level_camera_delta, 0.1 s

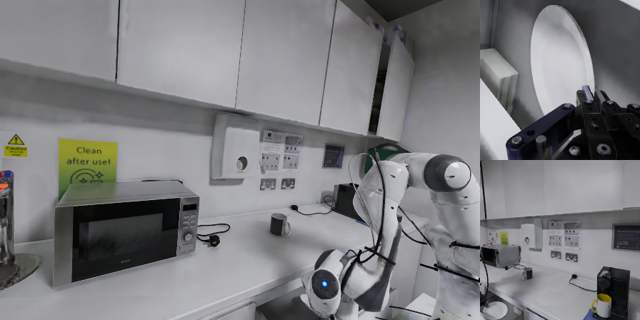R 376 619 679, 32 77 55, -39 64 -66, 5. Camera 489, 1 9 100, 99 -10 0

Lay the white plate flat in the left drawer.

R503502503500500500514
